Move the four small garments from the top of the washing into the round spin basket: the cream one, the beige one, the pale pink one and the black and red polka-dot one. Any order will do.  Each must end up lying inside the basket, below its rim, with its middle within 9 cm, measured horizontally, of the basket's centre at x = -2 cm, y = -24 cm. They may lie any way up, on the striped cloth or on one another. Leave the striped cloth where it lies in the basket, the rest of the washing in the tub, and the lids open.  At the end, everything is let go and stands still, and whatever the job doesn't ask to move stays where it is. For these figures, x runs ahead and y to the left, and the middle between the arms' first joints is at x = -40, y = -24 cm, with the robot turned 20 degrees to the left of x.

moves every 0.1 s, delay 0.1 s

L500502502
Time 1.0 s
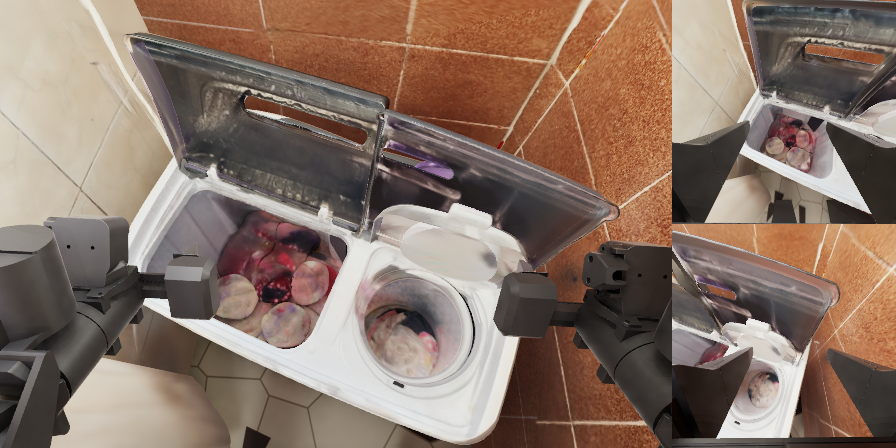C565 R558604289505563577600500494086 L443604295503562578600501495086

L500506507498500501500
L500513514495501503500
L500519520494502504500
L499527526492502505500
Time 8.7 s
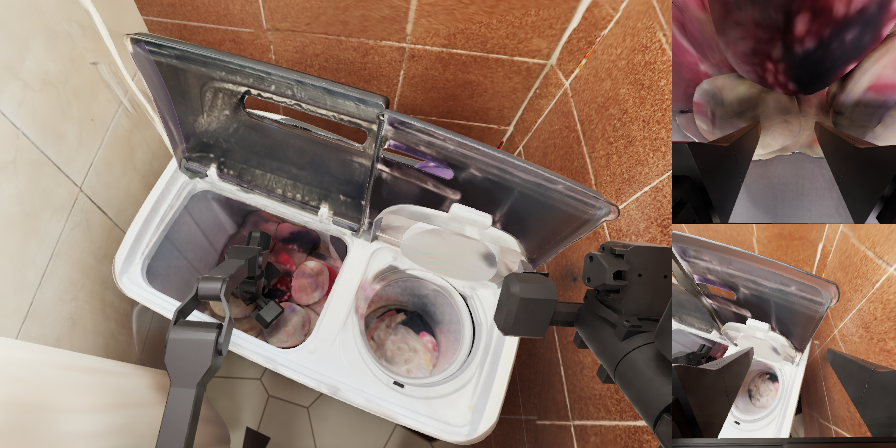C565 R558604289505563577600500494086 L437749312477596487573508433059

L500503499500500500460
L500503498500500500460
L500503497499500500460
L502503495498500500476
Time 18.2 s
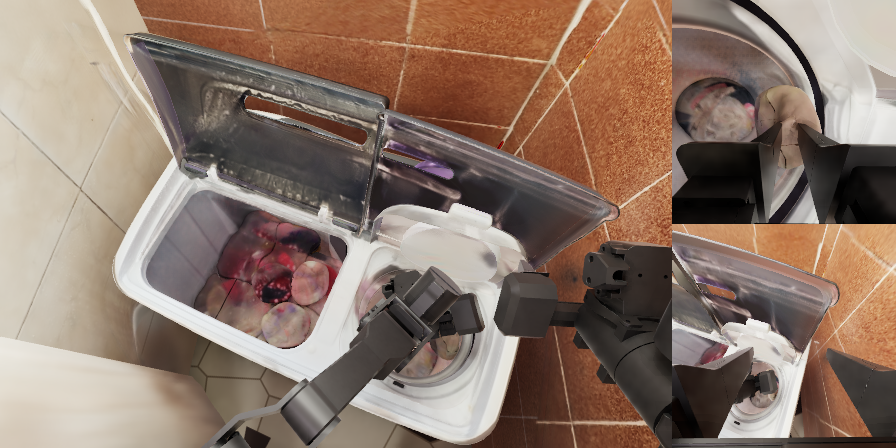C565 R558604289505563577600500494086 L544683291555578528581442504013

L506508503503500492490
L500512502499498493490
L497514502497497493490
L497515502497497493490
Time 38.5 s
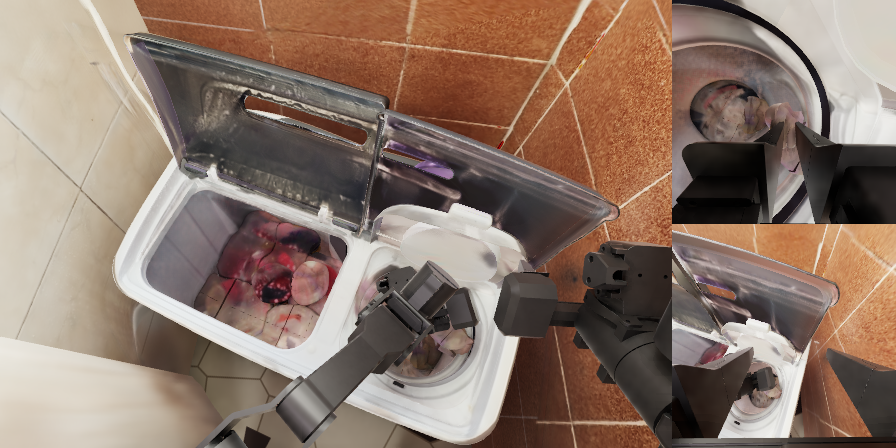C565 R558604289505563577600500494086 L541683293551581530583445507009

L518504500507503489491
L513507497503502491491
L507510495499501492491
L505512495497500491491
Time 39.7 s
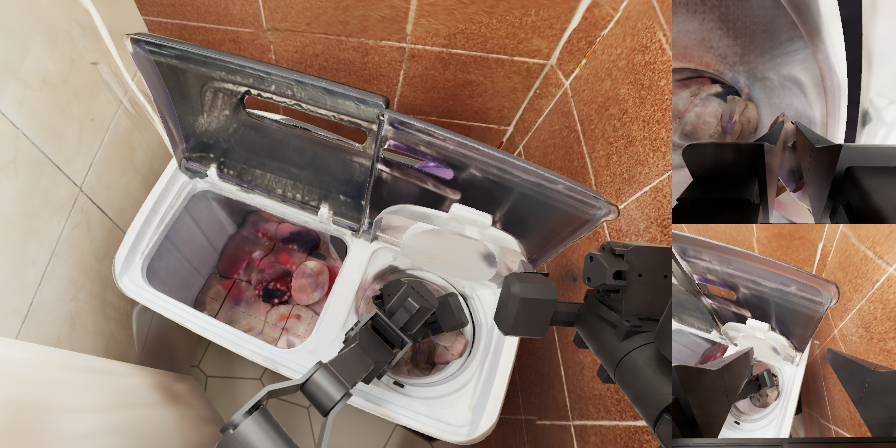C565 R558604289505563577600500494086 L545696294563570533570430514009

L502508499497498501491
L503507500498497500491
L503507499498497500491
L504505499498498500491
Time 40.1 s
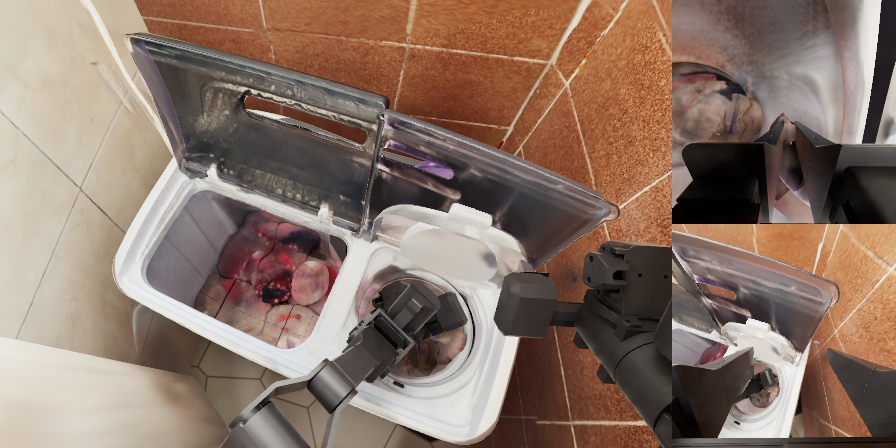C565 R558604289505563577600500494086 L545700294560573533571432520009

L503505499498498499491
L504504499
L503504498499499499491
L503504499498499500491
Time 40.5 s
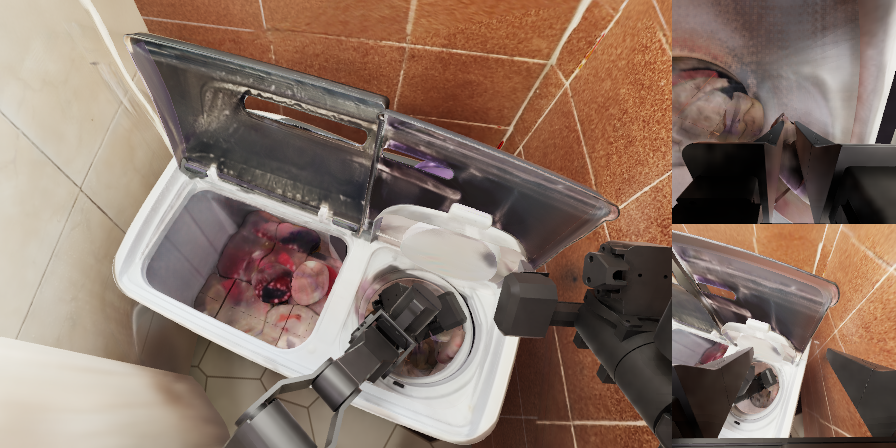C565 R558604289505563577600500494086 L545702294560573533570432523009

L504504498498498500491
L503504499
L502505499498498499491
L502505499
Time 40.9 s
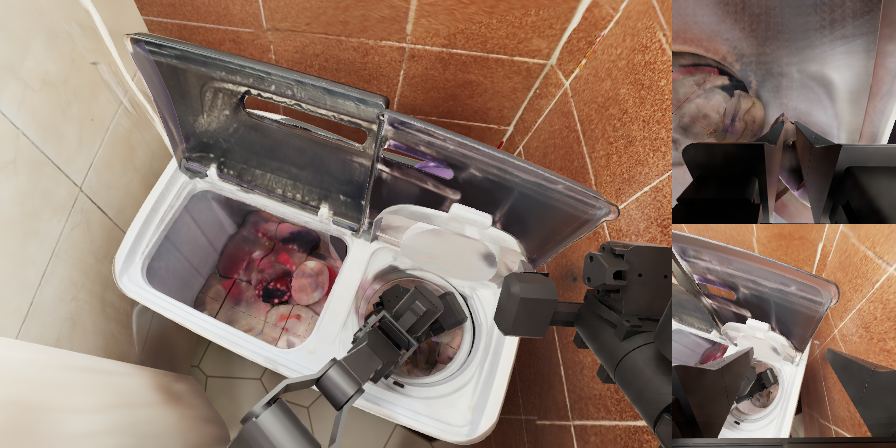C565 R558604289505563577600500494086 L546703294559574533569433527009

L503504499498498499491
L503504498
L503503499499498499491
L503503499
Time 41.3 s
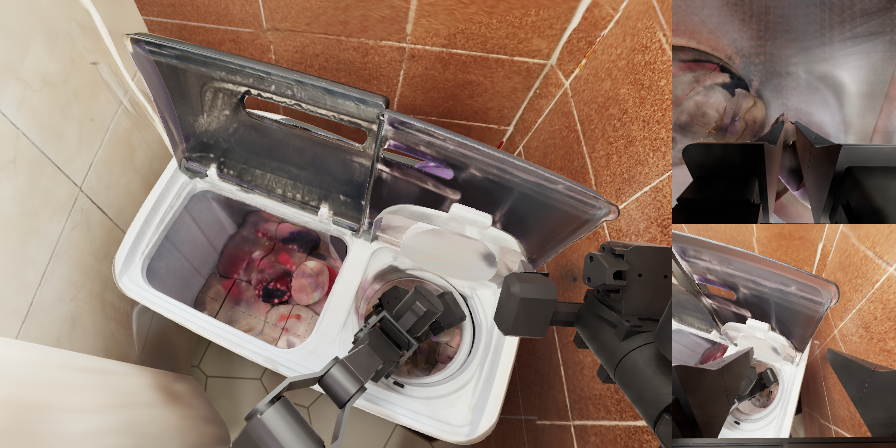C565 R558604289505563577600500494086 L546705294559574533568433530009

L502502499
L502500499
L502500499
L502500499
L502499499
L502499499
L502499499
L502499499
L502499499499500500514
L502499499499501500512
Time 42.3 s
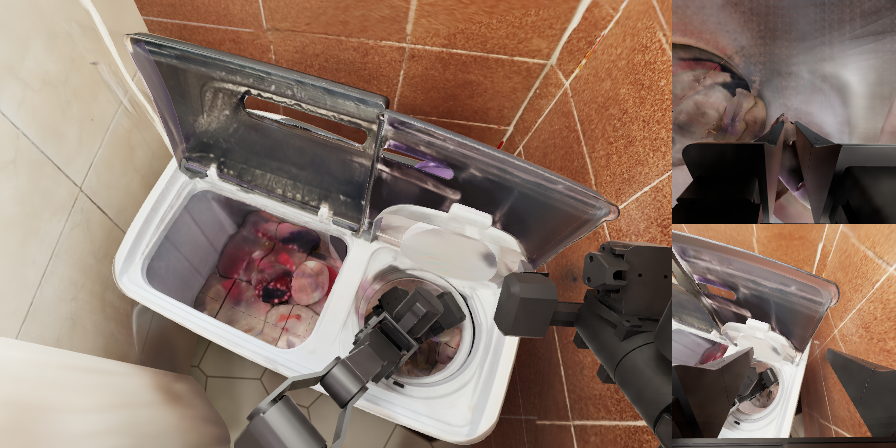C565 R558604289505563577600500494086 L546706294558574534567433531009

L502499499500501500511
L502499498
L502499498
L502500498
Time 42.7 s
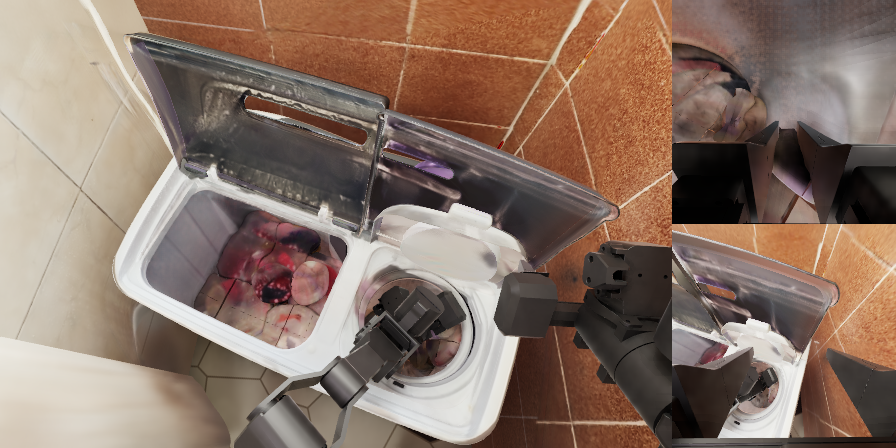C565 R558604289505563577600500494086 L547706294558574533567433531020

L501490497503506502500
L500478497507511503500
L497470498509513500500
L495466499509512494500
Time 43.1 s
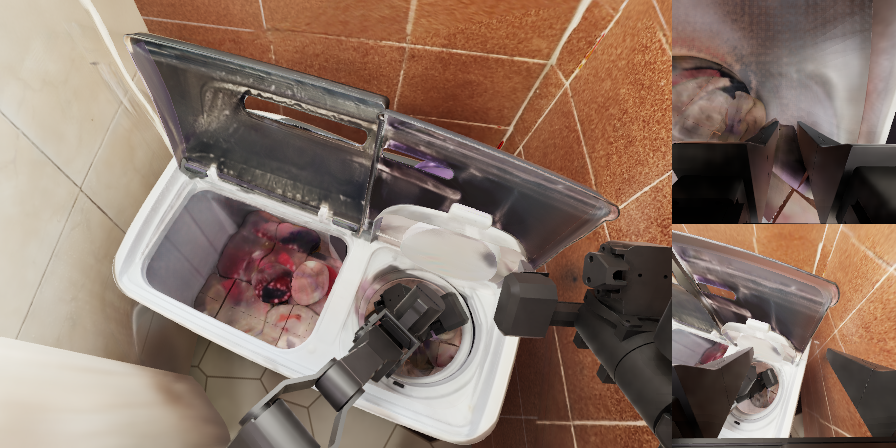C565 R558604289505563577600500494086 L546699294560573532572433518020

L497466498506507492500
L500466498503502493500
L500463499499498497500
L500460499497498500500
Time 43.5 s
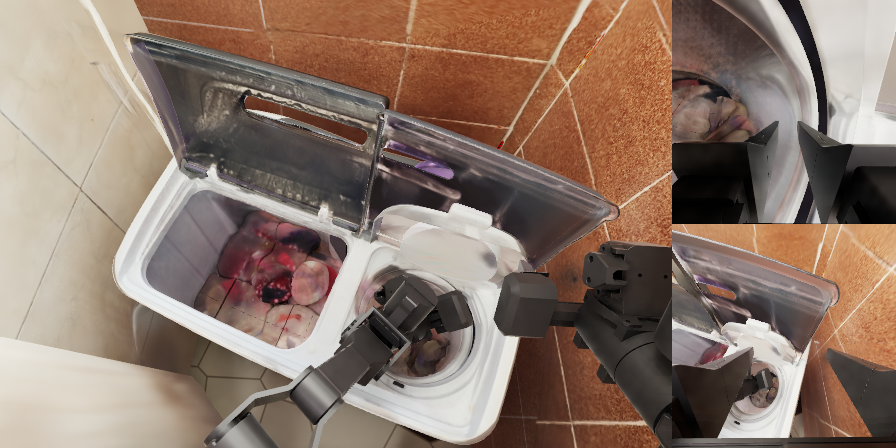C565 R558604289505563577600500494086 L547684293569565532566425510020

L491457496496498504500
L483457493496498506500
L471461490499502507508
L465463489502506508508
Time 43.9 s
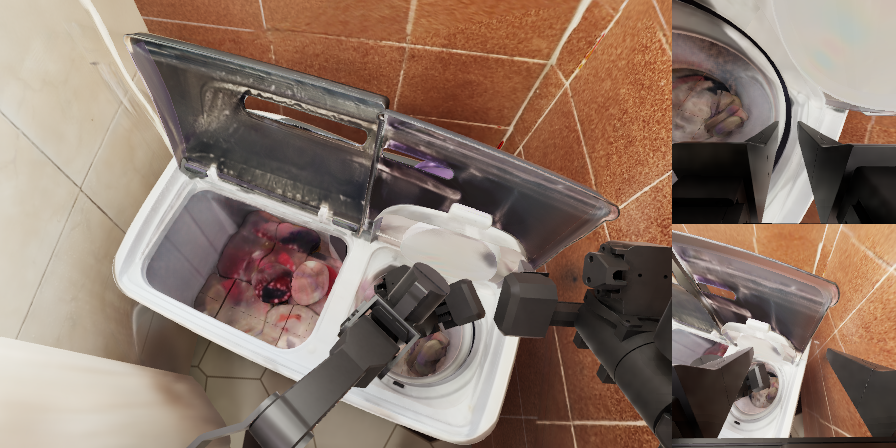C565 R558604289505563577600500494086 L541666290565570530570430513023

L458467487504510509513
L454469486506512510507
L452470484506513510512
L452470485506513510507
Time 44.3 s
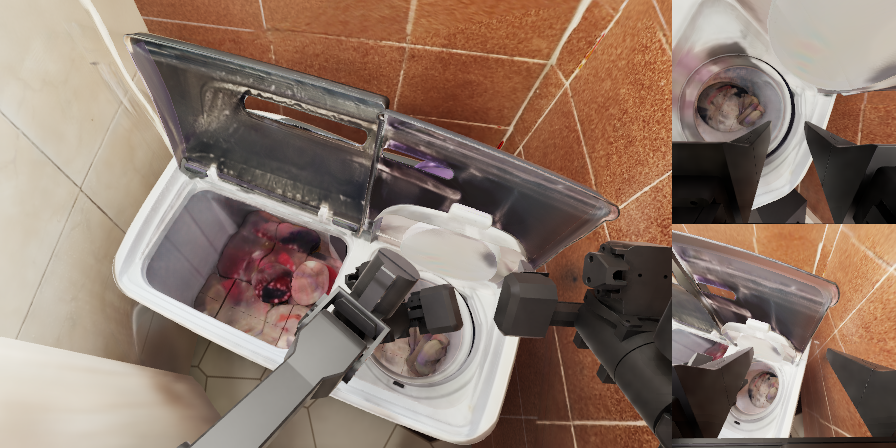C565 R558604289505563577600500494086 L524652285560576526579439496038

L454469485507513510513
L454470485507513510508
L458473487506512509510
L464476488504511508500
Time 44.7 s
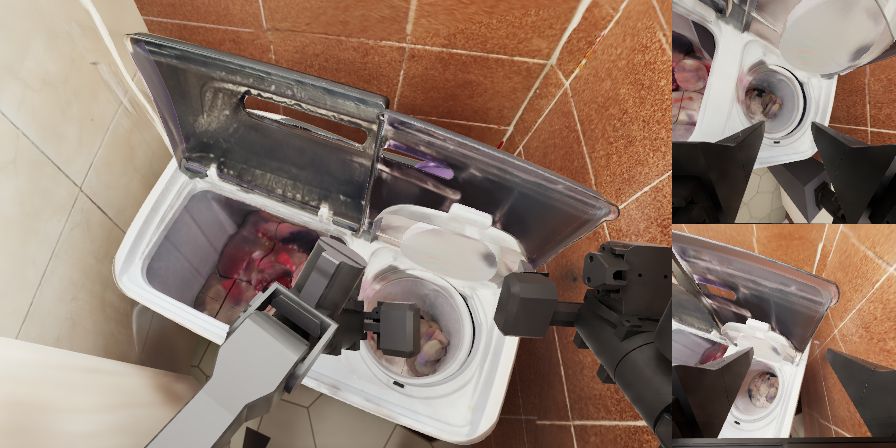C565 R558604289505563577600500494086 L506640279554581523584451476052

L475484492503507506506
L483490495502504504500
L492497497
L497499499
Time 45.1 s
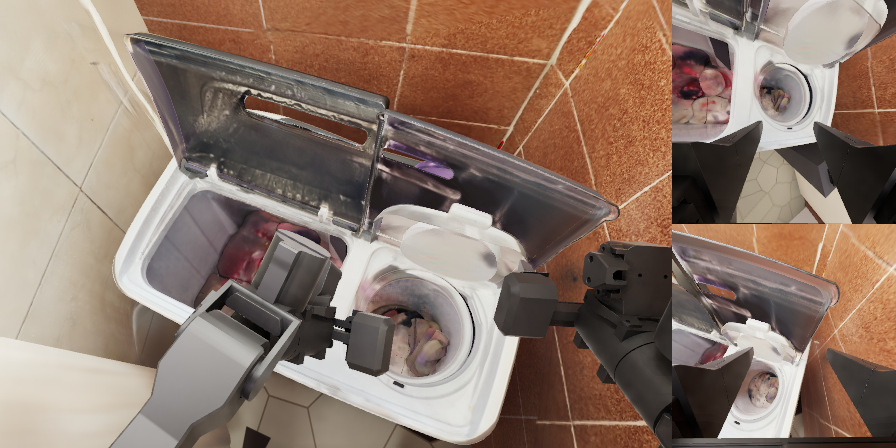C565 R558604289505563577600500494086 L499634277551583521584456469057

hold
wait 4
L498503504
L496509512501500502500
L492520524502500504500
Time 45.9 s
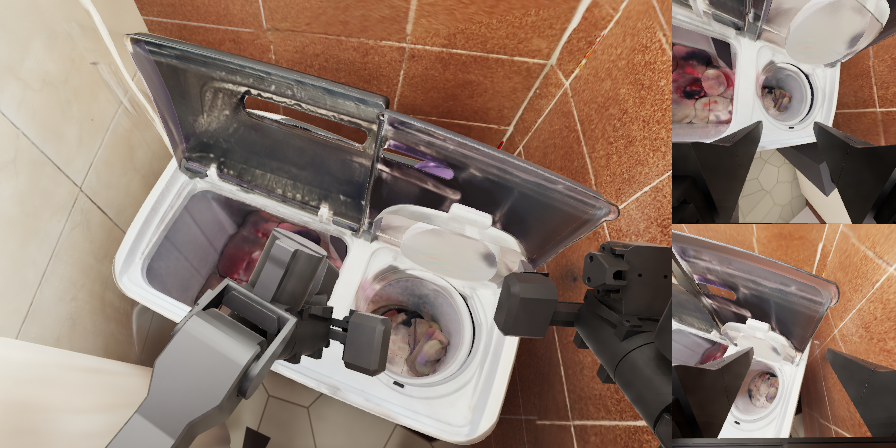C565 R558604289505563577600500494086 L498636279550584521585457469057

L488530535503500506500
L482539544503501509500
L476549549503501510500
L468558552502501511500
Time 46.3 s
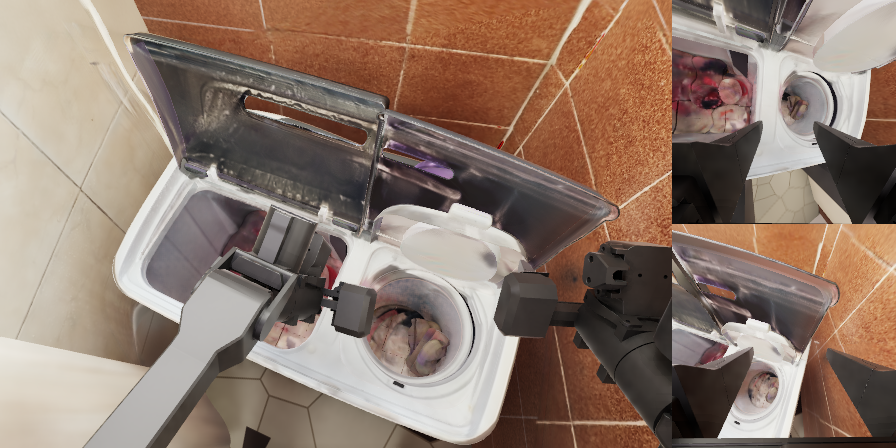C565 R558604289505563577600500494086 L491651295541588524588468466057

L460566551502501512500
L453572546501502513500
L448577539500503513500
L444579531499503512500
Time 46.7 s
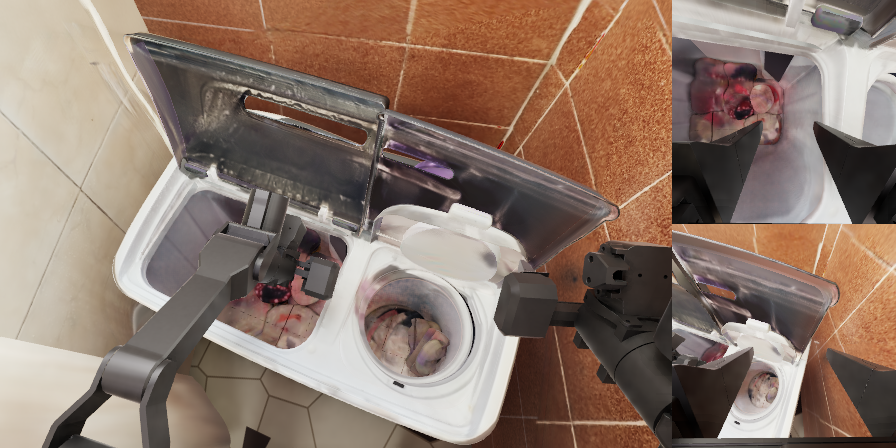C565 R558604289505563577600500494086 L473680313526593524592484464057

L443578522498503511500
L444575513497503511500
L449569505497503510500
L456561499497503508500
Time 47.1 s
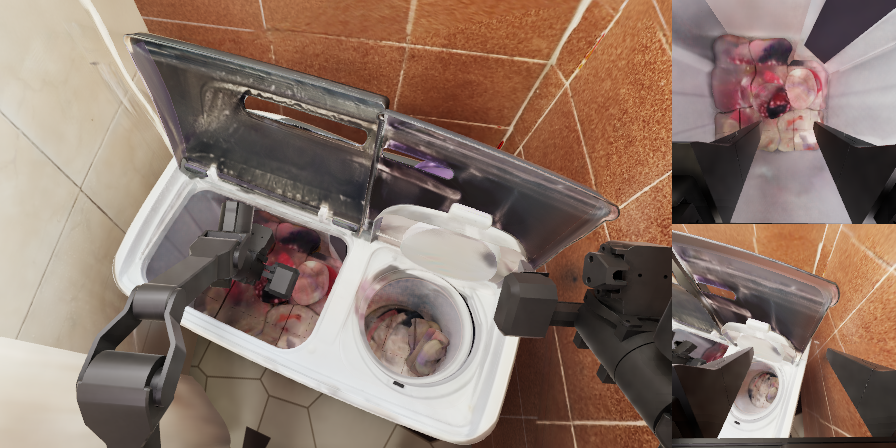C565 R558604289505563577600500494086 L451710319513597520592496460057

L463551494497503506500
L473537494498502504500
L484522496499501502500
L494508499
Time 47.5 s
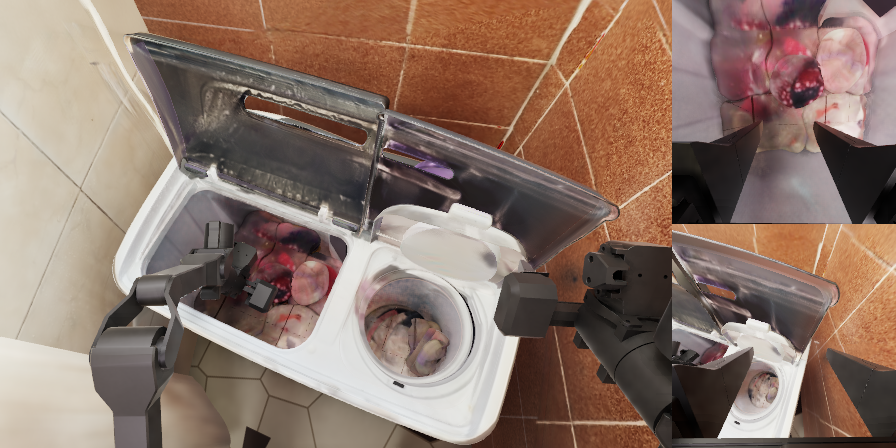C565 R558604289505563577600500494086 L439726316508598516591500458057

hold
hold
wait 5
L501504505
L501509508501500500500
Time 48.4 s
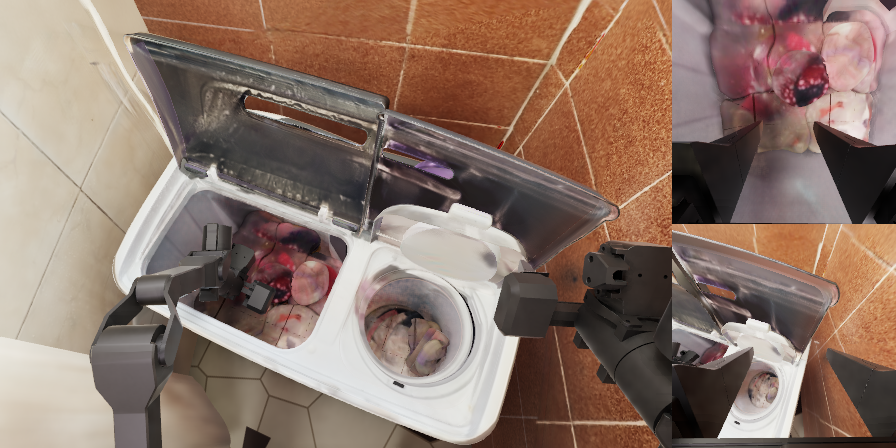C565 R558604289505563577600500494086 L439726317508598516591500458057

L501511511502499501500
L501509508
L501508508502499500500
L500509510
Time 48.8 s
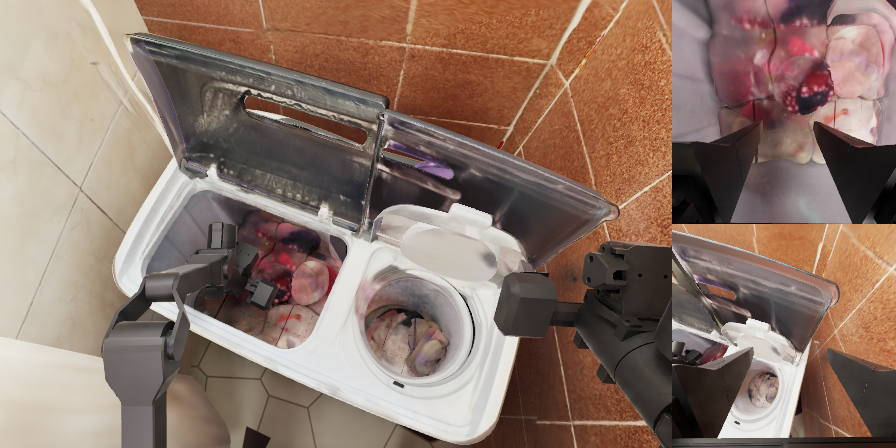C565 R558604289505563577600500494086 L440730320507598519591502458057

L500512510502499500500
L501509508
L501509508502499500500
L500509510
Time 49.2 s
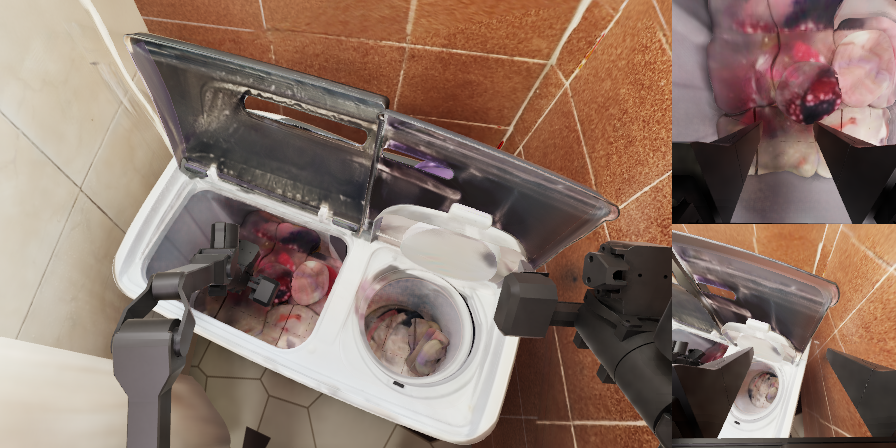C565 R558604289505563577600500494086 L440734324507597521591502459057

L500511510502499500500
L500508508
L500509508502499500500
L501510509
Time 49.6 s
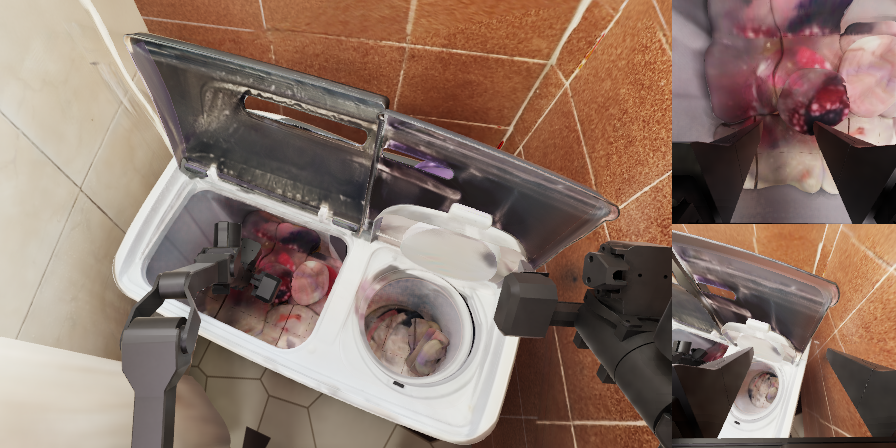C565 R558604289505563577600500494086 L440738327507597523591503459057

L501511510502499500500
L501508508
L500507507502499501500
L500507508
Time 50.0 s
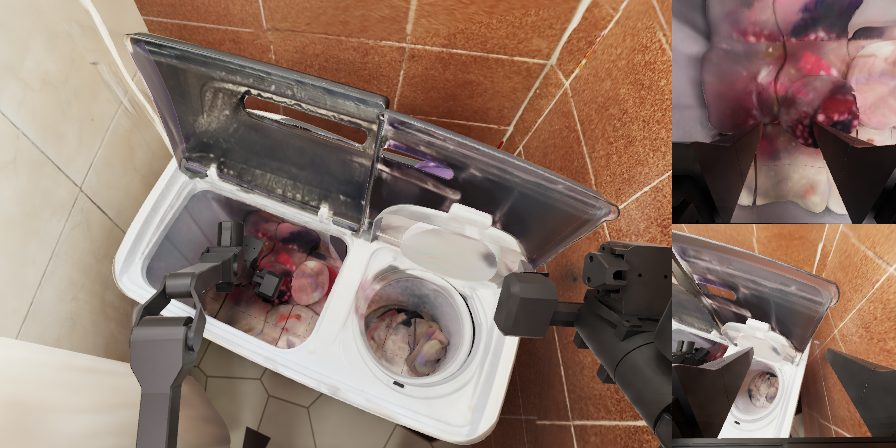C565 R558604289505563577600500494086 L441741330507596526592504460057

L500508507
L501507506501499500500
L500506505
L501505505
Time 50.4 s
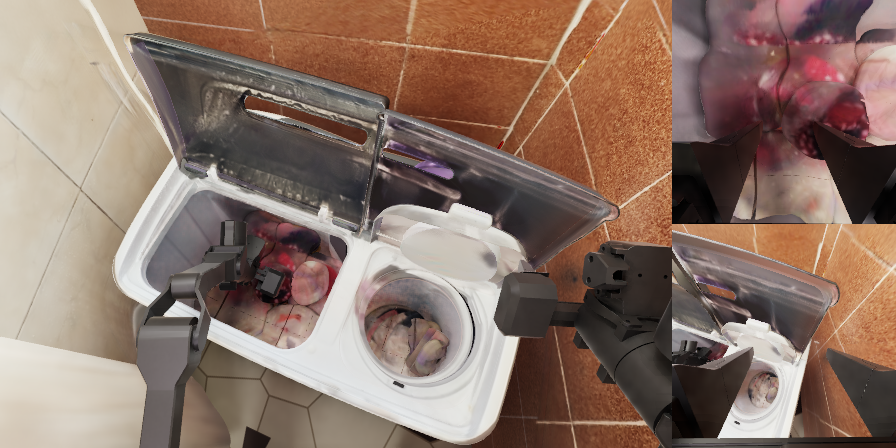C565 R558604289505563577600500494086 L441745333506596528592505461057

L500504504
L500505502
L499506500
L500505500
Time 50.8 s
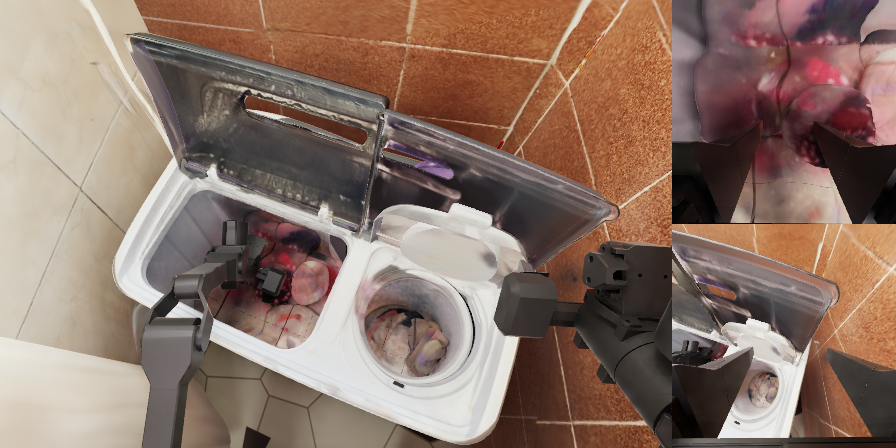C565 R558604289505563577600500494086 L441746334506596528592505461057

L500505501
L500505501
L500505501
L500506500
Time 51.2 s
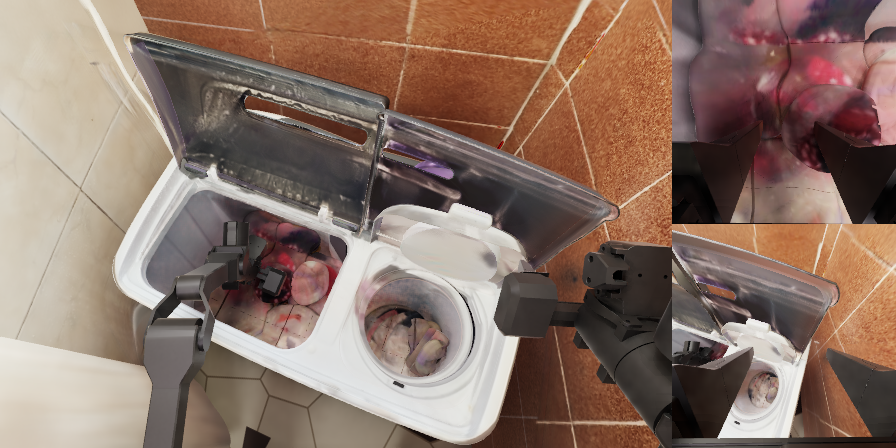C565 R558604289505563577600500494086 L441748335506596528592506461057

L500506500
L500506499
L500507499
L500508498
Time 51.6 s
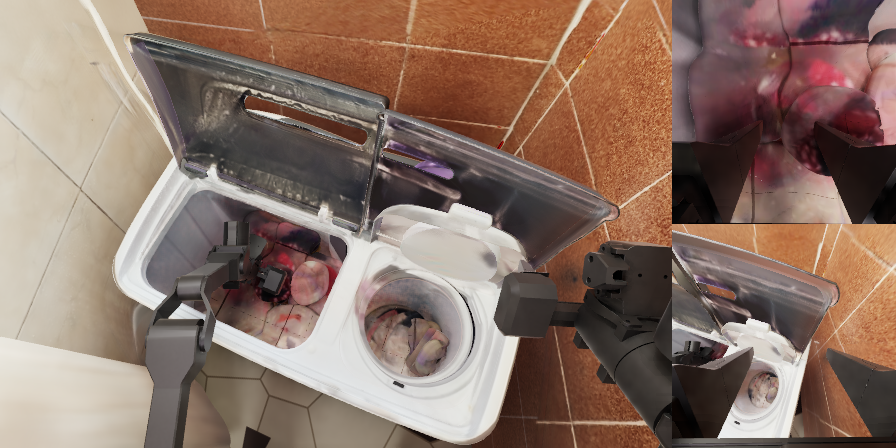C565 R558604289505563577600500494086 L441749336506596529592506461057

L500508497
L500506496500500500460
L500504497500500500460
L500504496499500500460
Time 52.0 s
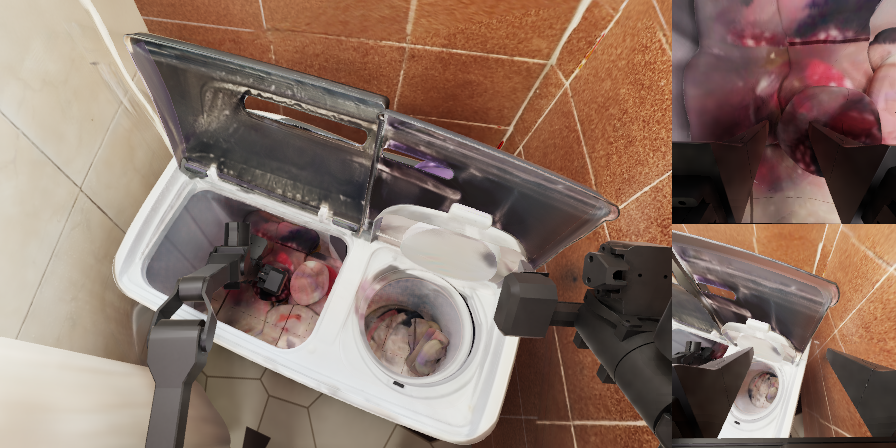C565 R558604289505563577600500494086 L442750336507595529592506461023

L499503498499499500477
L499504497499500500484
L499502497499500500485
L499502498499500500485
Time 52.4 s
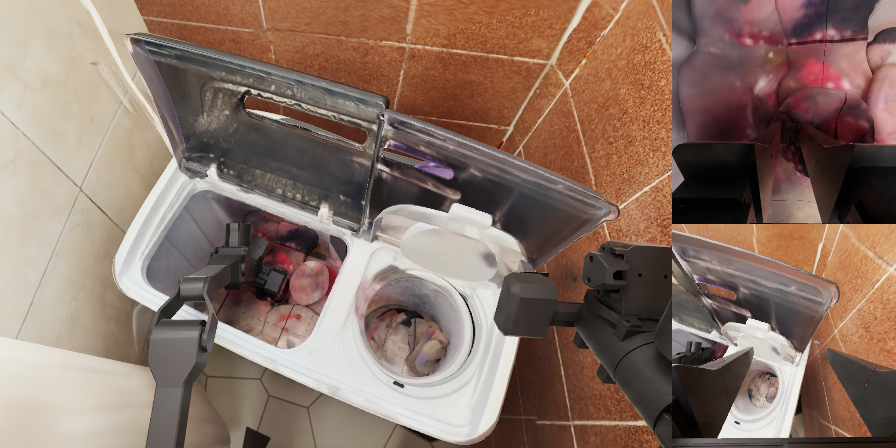C565 R558604289505563577600500494086 L442750336507595529592505462015

L499502498
hold
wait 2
L500495499
L499490498
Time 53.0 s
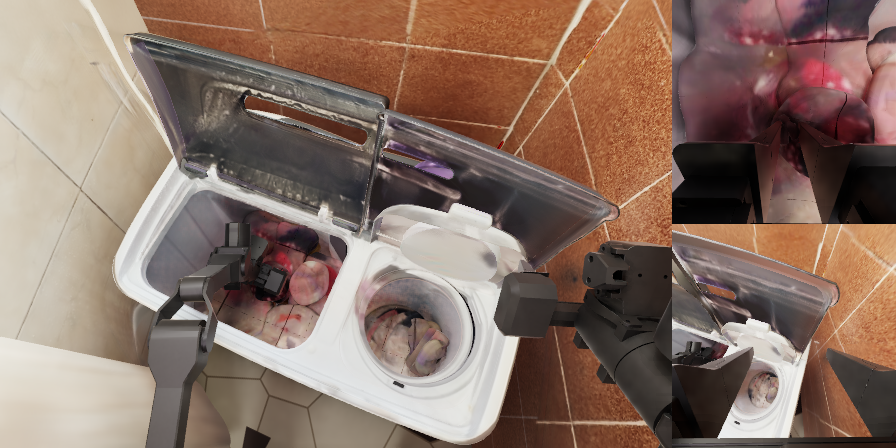C565 R558604289505563577600500494086 L442750336507595529592505462015

L501483496
L503476497
L506470494501499499490
L507467491
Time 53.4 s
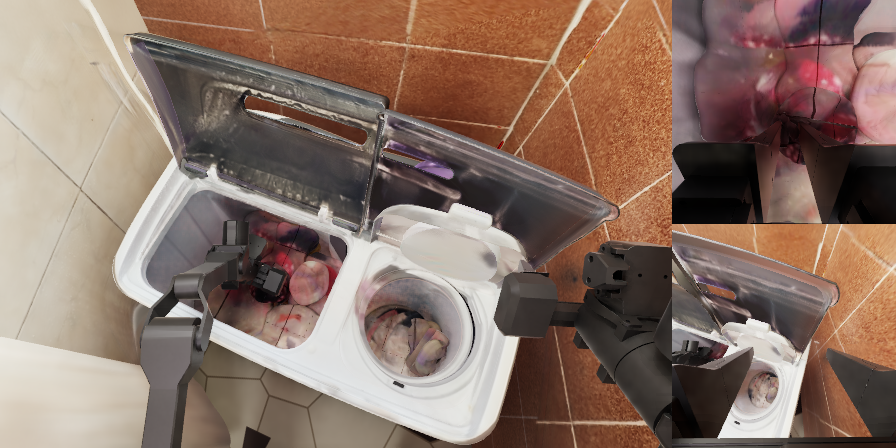C565 R558604289505563577600500494086 L443742332507596527592505461014

L508464489500499498486
L510461489500499498489
L511457488501499498489
L512454487501498498491
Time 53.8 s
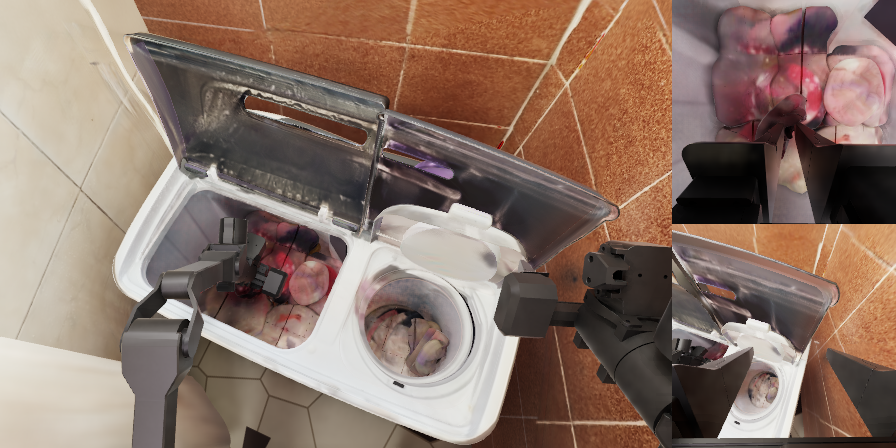C565 R558604289505563577600500494086 L445730328508596527593503463009

L514451485501499497492
L515448484501498497492
L516446483501498496492
L517446483501498496492
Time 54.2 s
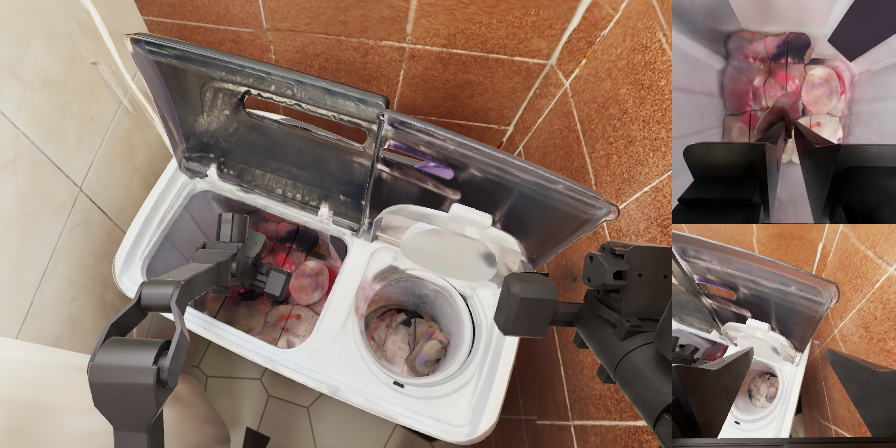C565 R558604289505563577600500494086 L451708320510596528594500466008

L520447483501497495492
L521448483500497495492
L522447483500497494492
L522447483501496493492
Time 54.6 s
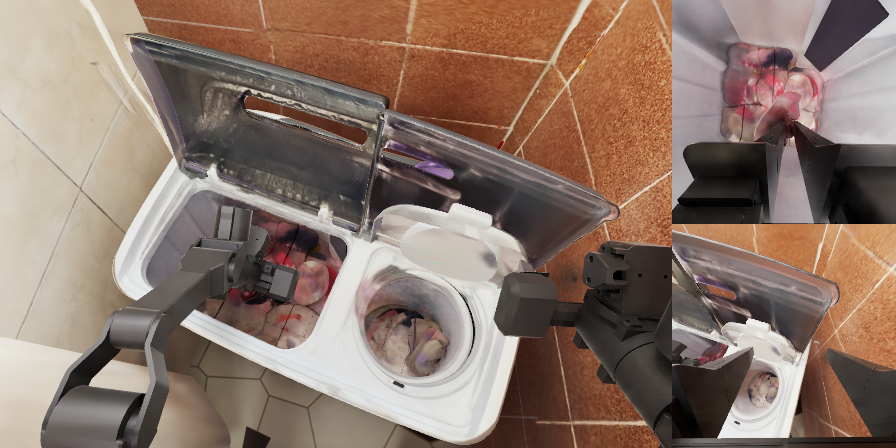C565 R558604289505563577600500494086 L458688313515595528595494469008

L522448483501496493492
L522448484501496494492
L523447483500496494492
L523446484500496493492
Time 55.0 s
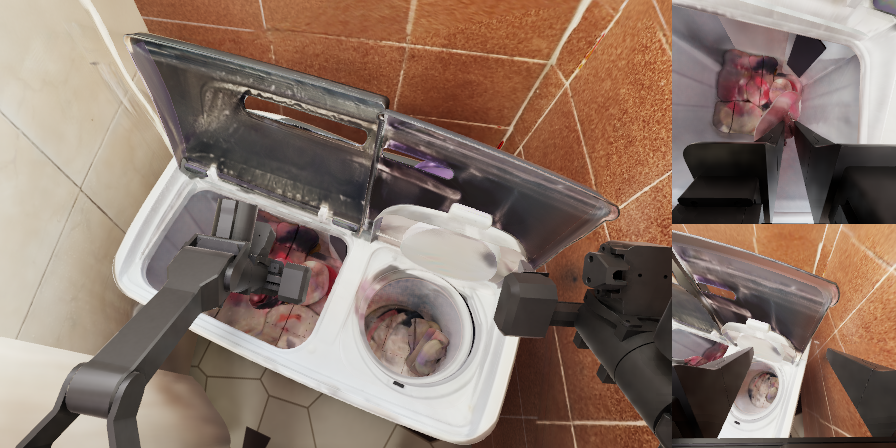C565 R558604289505563577600500494086 L467668306521593529596486475008

L523447483500496493492
L523448483501496493492
L525451481501496493492
L528452479501496492492
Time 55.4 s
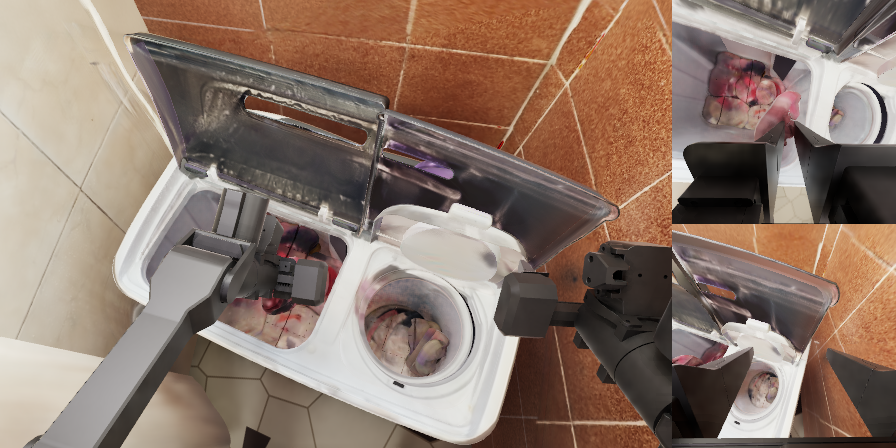C565 R558604289505563577600500494086 L476648299528591530595477481008

L532457475500495491492
L534460473500494490492
L531467475500494490492
L528471478500495491492
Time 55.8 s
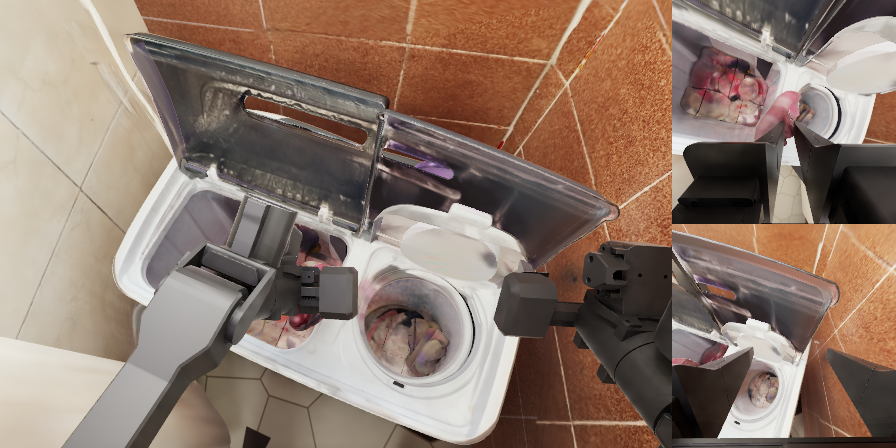C565 R558604289505563577600500494086 L489634289536588532593466488008

L520480485500496494492
L513485490501497496492
L506491496501498498492
L502495499
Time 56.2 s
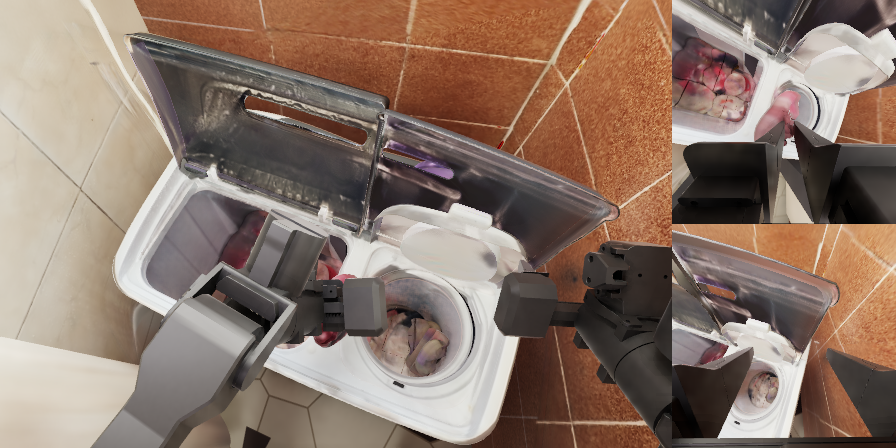C565 R558604289505563577600500494086 L495629284540586533592461492008

L501497500
L501497500
L501497500
L501497500
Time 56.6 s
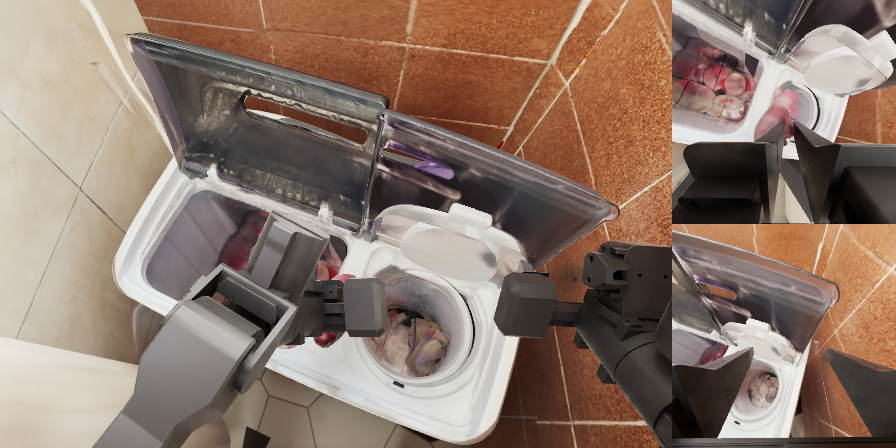C565 R558604289505563577600500494086 L495628284539585534592461492008

L501497500
L500498501
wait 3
L505504502499500499492
L519517508496497497492
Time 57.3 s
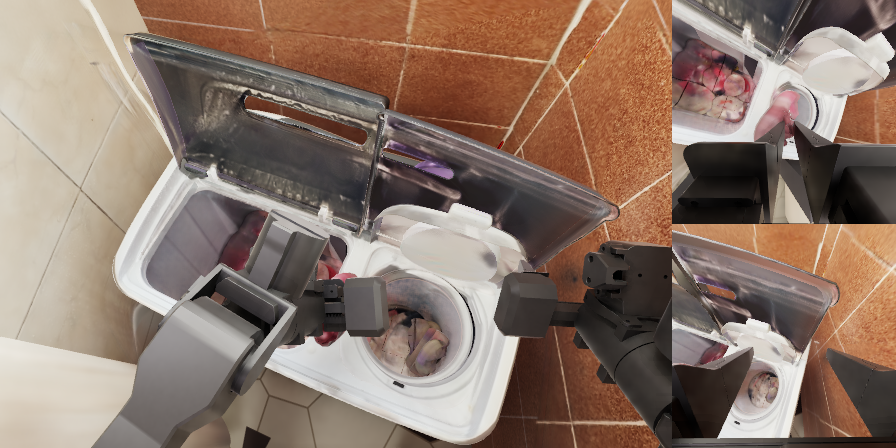C565 R558604289505563577600500494086 L495628285540585534591460492008

L537534515492493495492
L552550516489490495492
L559561513488489494492
L560567506487489494492
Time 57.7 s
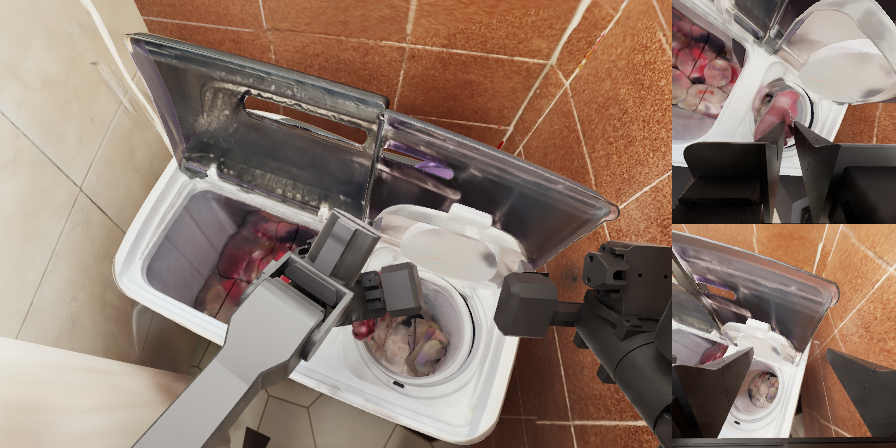C565 R558604289505563577600500494086 L514646290542586528588454509008

L553565500488489495492
L543555495490491497492
L526535495494494498492
L510515497498498499492
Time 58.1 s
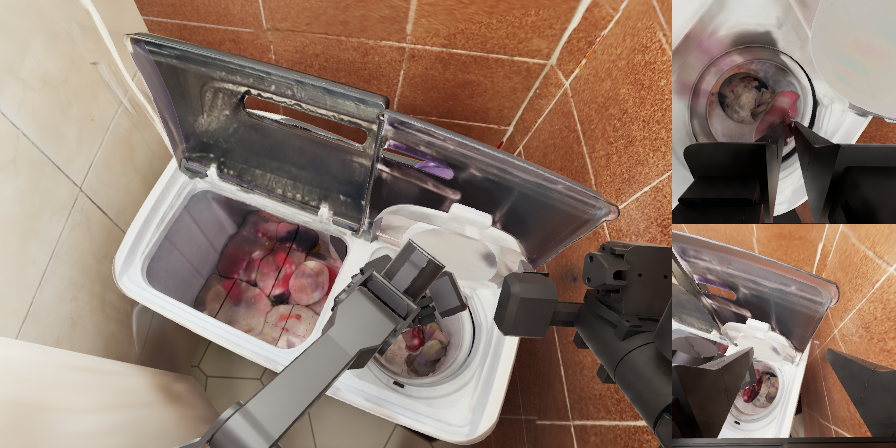C565 R558604289505563577600500494086 L531668288544587521584452526008

L502502500
L500501500
hold
hold
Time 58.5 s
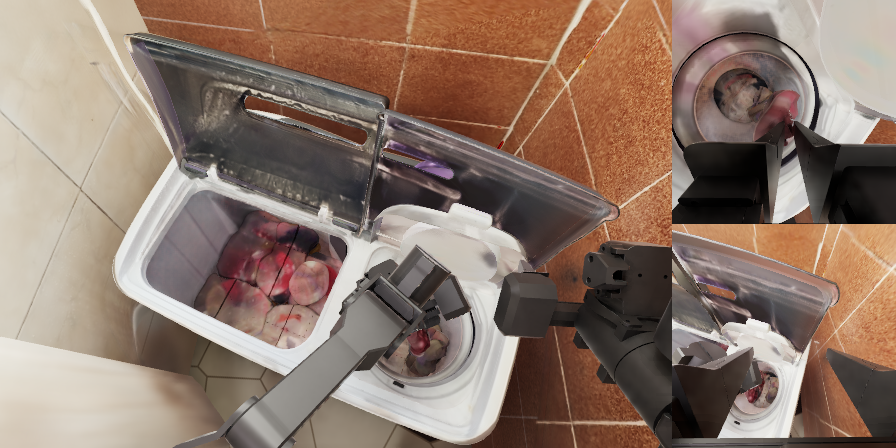C565 R558604289505563577600500494086 L532669289544587521583451526008

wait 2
L501506501
L503512501
L504515500500501501492
L504514500
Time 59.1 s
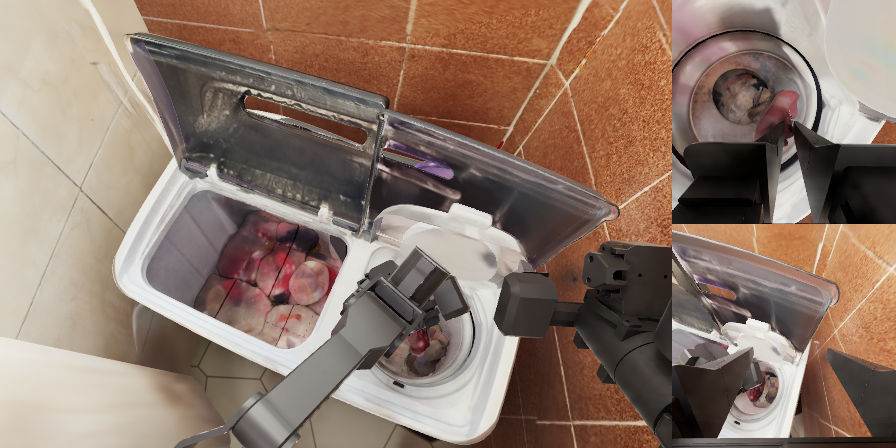C565 R558604289505563577600500494086 L532673289544587521584452526008

L504514501501501500492
L503511501
L506509501501503500492
L510509500501504501492
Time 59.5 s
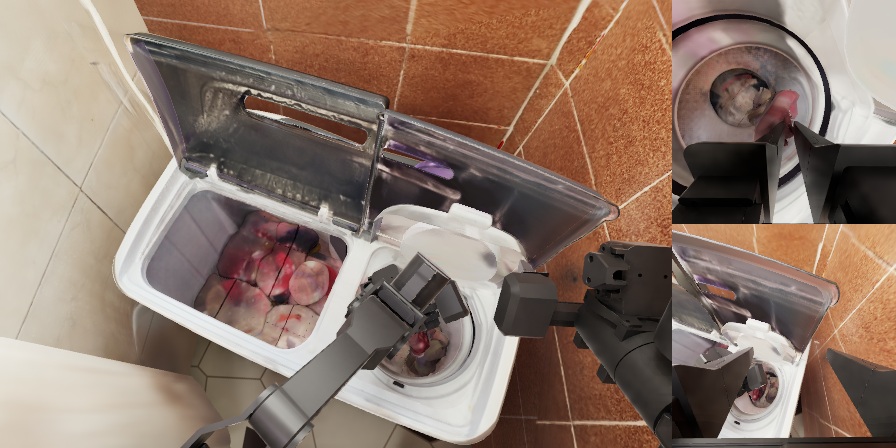C565 R558604289505563577600500494086 L534677289544587522584452525008

L513508501503504501492
L513509501503504501492
L510508502502504501492
L511505501505505497492
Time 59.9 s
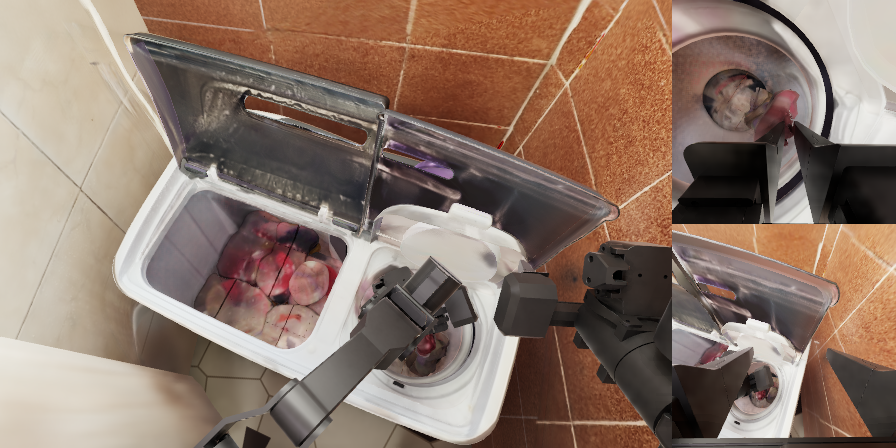C565 R558604289505563577600500494086 L539681290544587521586453517008

L513503501508506493492
L513504499508506493492
L513503502508504492492
L513503505509503490492
